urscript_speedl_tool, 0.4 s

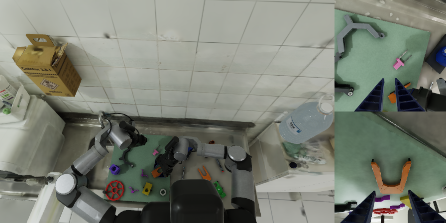R -77 1135 210, -45 86 -23, 48 1 -88, 57. L -161 1021 344, 25 95 21, 95 -28 13, 20. Camera 1170, -1 88 48, 100 1 0

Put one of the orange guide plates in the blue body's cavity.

speedl(in_tool([0.001, 0.001, 0.018, 0.00, 0.00, 0.00]), a=5) # right
rq_move(114) # right
speedl(in_tool([0.000, 0.000, 0.000, 0.00, 0.00, 0.00]), a=5) # left
rq_move(206) # left
